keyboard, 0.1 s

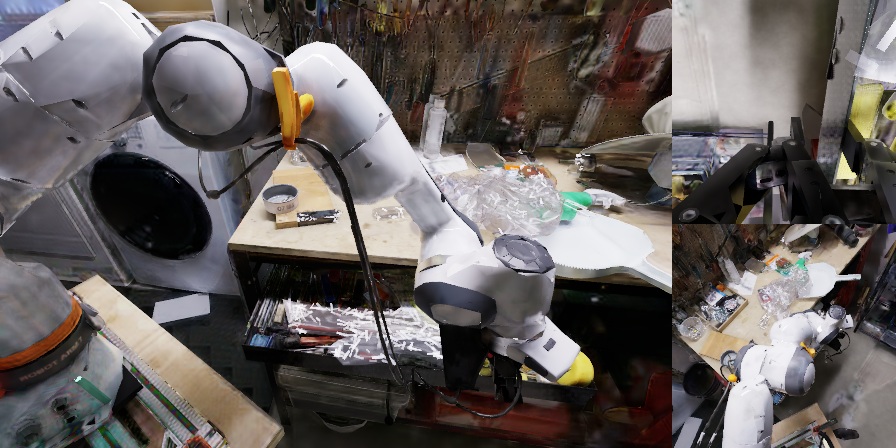R 289 612 312, 18 98 0, 15 -3 99, 32. Camera 453, -1 59 80, 100 2 0

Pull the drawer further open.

> a4 s21
